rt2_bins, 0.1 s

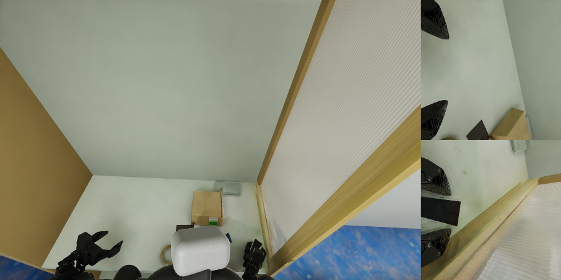R 294 -311 13, 75 -38 -54, -45 -89 0, 54. L 264 437 159, 74 -33 -59, -41 -91 0, 92. Camera -51 -26 1205, 70 1 -71, 4 -100 3

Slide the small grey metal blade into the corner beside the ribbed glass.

0 122 133 135 128 126 134 104 128 128 128 128 128 128 0
